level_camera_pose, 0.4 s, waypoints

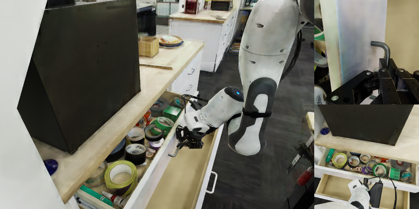R 100 590 541, -42 89 20, 80 46 -39, 9. Camera 467, 0 57 82, 100 0 0
R525647385458589520580546461009

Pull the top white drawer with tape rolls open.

R528647384459589520580546461000
